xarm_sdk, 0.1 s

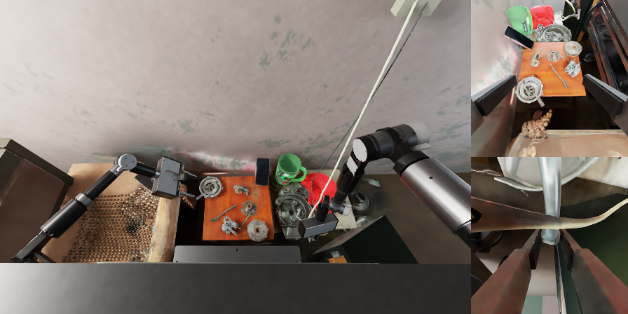R 316 -357 64, -29 -8 -95, 23 -97 1, 20. L 499 193 266, 1 -71 -71, -100 -1 -1, 82. Base. Camera 146 0 1081, 52 1 -85, 0 -100 -1
right.set_servo_cartesian([315.9, -356.8, 63.5, 179.2, 17.8, 13.2])
right.set_gripper_position(212)
left.set_servo_cartesian([498.8, 192.9, 266.1, -179.6, -44.9, -89.5])
left.set_gripper_position(848)
base.move(0.0, 0.0, 0.0)

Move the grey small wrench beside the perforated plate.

right.set_servo_cartesian([315.7, -356.0, 63.7, 179.2, 17.8, 11.7])
right.set_gripper_position(148)
left.set_servo_cartesian([498.8, 193.1, 266.1, -179.6, -44.9, -89.4])
